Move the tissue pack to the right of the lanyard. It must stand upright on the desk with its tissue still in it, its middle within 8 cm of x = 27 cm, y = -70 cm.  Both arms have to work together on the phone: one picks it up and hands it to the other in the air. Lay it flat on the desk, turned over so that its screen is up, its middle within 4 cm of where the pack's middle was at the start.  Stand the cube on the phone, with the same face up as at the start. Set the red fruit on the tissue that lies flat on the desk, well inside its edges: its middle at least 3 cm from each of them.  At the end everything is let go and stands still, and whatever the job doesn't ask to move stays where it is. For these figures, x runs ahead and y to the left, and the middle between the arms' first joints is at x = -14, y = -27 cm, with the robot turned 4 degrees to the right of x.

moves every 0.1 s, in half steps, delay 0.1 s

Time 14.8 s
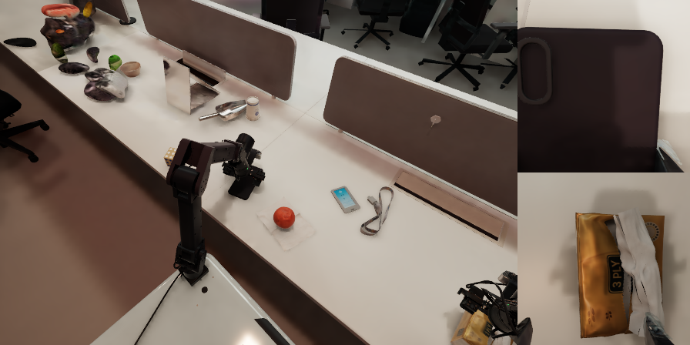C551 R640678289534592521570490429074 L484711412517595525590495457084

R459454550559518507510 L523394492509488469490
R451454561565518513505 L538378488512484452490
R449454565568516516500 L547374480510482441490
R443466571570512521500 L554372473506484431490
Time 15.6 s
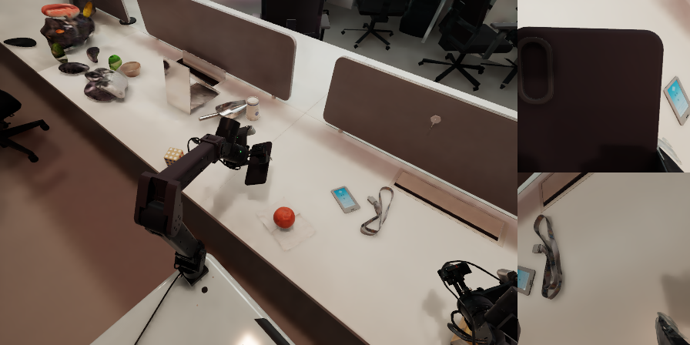C551 R619665308523555580548565441086 L500672402568564537573437475084

R429482579564488538500 L613446439483514425490
R427480580558480541500 L625458431479520426490
R427482580556476544500 L626460429478524430490
R423484579548468545500 L628460428476530434490
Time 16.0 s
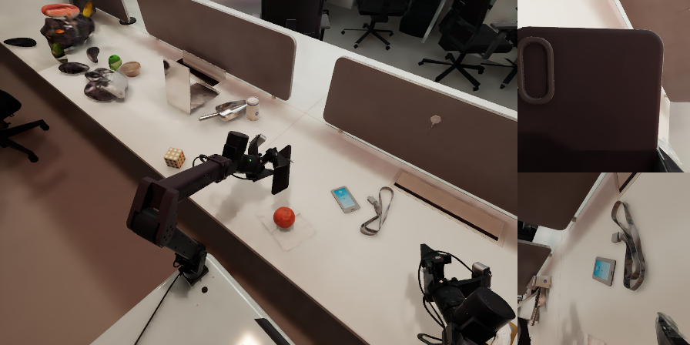C551 R607665320505530595533589470086 L518671391589538524543412481084

R420482576546464545500 L625464428475536439490
R416482574540458545500 L623462424472542444490
R413484572536452543500 L621460421473546448490
R416482569529450539500 L616460422478546457490
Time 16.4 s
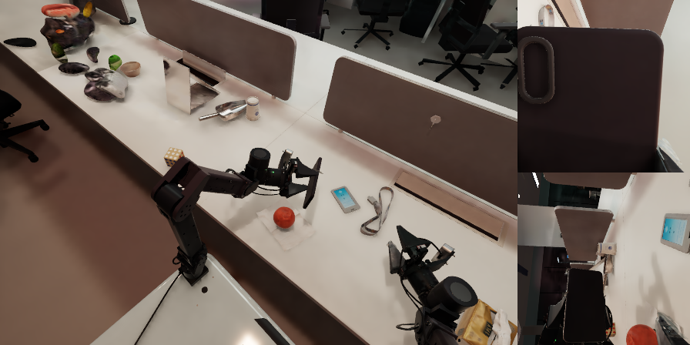C551 R591666338473499596504600502086 L546671376600505494505400500084

R421480565525450535500 L609460426484542463490
R444484543516464523500 L591464438488534473490
R466490519510478513500 L575470448493526481490
R484492507506490506500 L540474473499512487490
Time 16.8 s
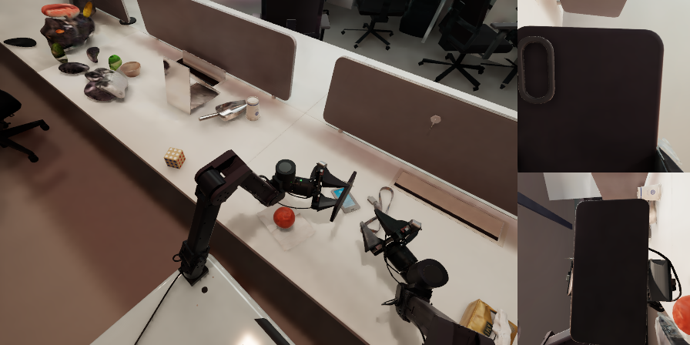C551 R579664348452483586485598511086 L565669364595489471492401511084

R496498501 L513478490502502490490
L501480501504498493490
L501482504503498494490
L500484506503498494490
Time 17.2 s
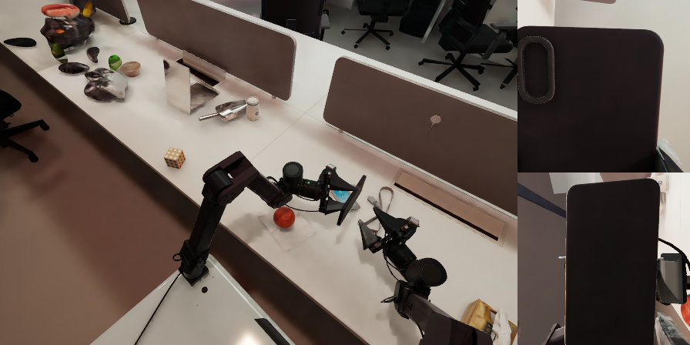C551 R579664349451482585484598511086 L566669362594487469491401512084

L501482504503498494490
L500484503503498494490
L499488501
L499492501
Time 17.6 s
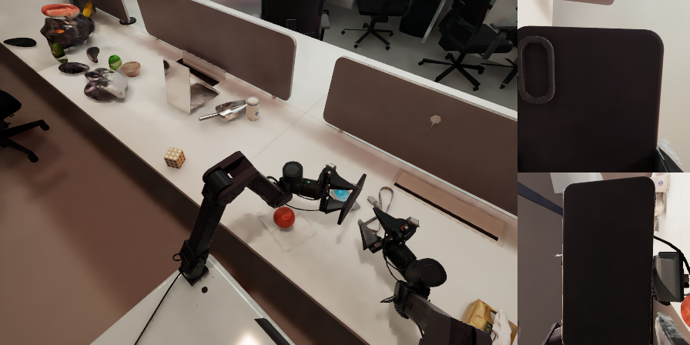C551 R579664348451481585484598512086 L567668362594486470489401511084

L500494500
L500496500
hold
hold
hold
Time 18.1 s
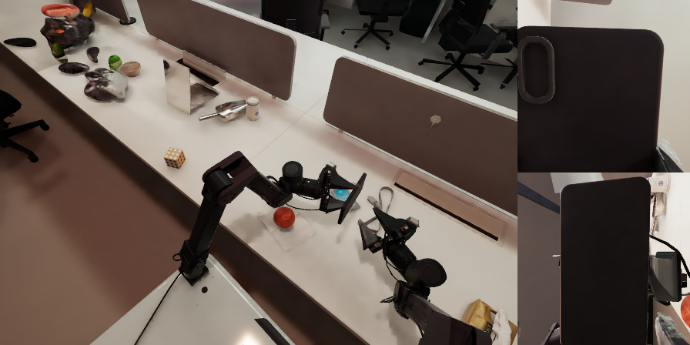C551 R579664348451481585484598512086 L567667362594485470488401511084

hold
R488502508
R476504518
R464504529499500501500
R460504533
R471502528
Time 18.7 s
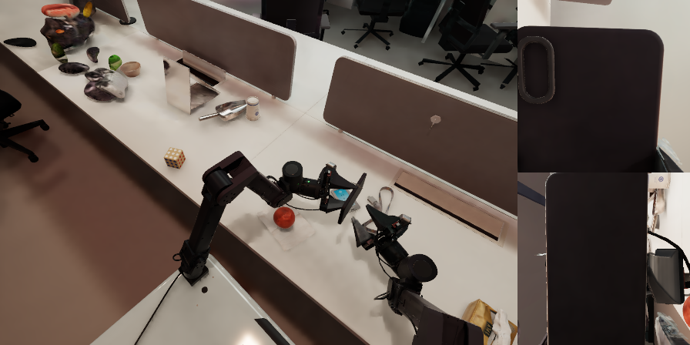C551 R573665353450481585483598511086 L567667362594485470488401511084

R480502522
R491492514
R500484508
R500484506496502496500
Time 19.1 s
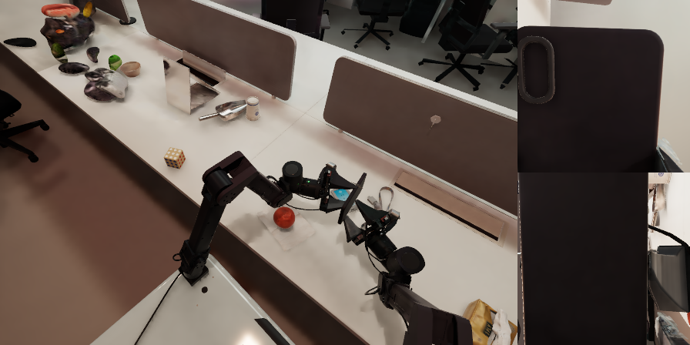C551 R569665355450482585483598510086 L567667362594485470488401511084

R498482504495500491500
R496486507489500480500
R490492507484500474500
R488496508481500471500
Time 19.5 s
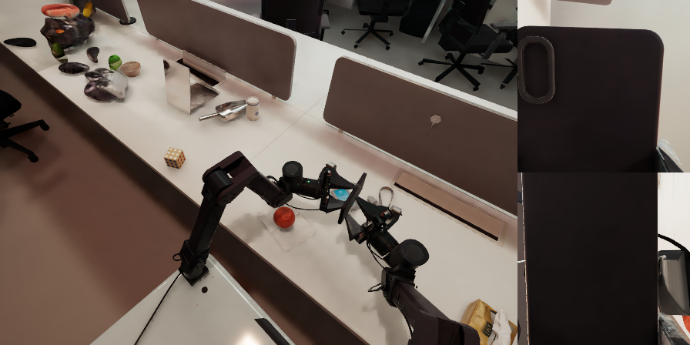C551 R569663356450491586490599504086 L567667362594485470488401511084

R488498508481498468500
R493502504486498477500
R497504500492500486500
R499506499496500493500
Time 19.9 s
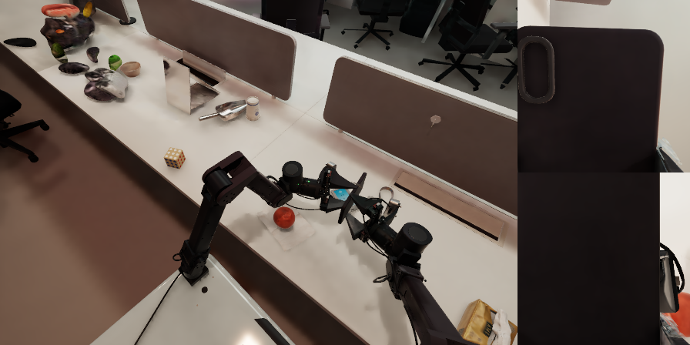C551 R567663358449508585505600493087 L567667362594485470488401511084

R499506499
R499506499
R499504499
R499504499499500499460
